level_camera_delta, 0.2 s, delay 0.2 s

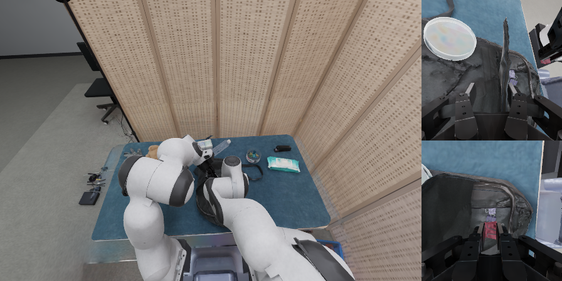R 69 932 368, -1 100 -7, 2 -7 -100, 16. L -4 955 488, 53 75 -38, -6 -42 -91, 44. Camera 1091, -3 77 64, 100 3 0

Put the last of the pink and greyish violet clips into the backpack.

R471541492505501499484 L500500500500500500501
